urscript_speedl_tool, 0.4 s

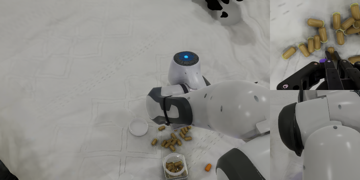R 139 988 612, 0 100 0, -95 0 -30, 9. Camera 1011, 0 79 61, 100 0 0

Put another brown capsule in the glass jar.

speedl(in_tool([0.019, 0.011, -0.114, -0.01, 0.02, 0.00]), a=5)
rq_move(255)
